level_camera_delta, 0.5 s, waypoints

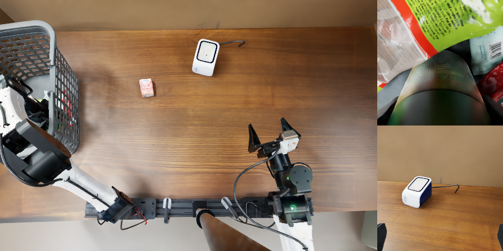R 243 701 222, -19 4 98, 98 3 19, 104. L -487 814 264, 2 100 -1, 58 0 81, 67. Camera 893, 0 95 30, 100 0 0

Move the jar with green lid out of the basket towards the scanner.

R500499500500500500500 L498437502514500512495
